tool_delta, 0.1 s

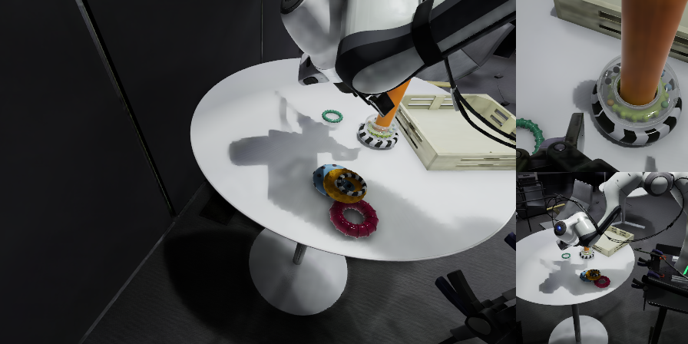R 273 312 524, 65 70 31, 42 2 -91, 88. Camera 439, 1 72 69, 100 -1 0

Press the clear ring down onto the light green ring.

R498503503498499498500
